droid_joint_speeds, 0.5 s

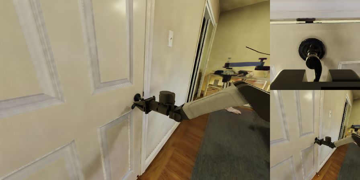R joints 3 156 116 37 5 91, 730 72 114, 100 -3 -6, -6 2 -100, 8. Camera 396 455 368, 63 -71 -31, -75 -66 0

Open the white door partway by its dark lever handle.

[0.01, 0.05, 0.01, 0.04, 0.05, -0.70, 1.00]
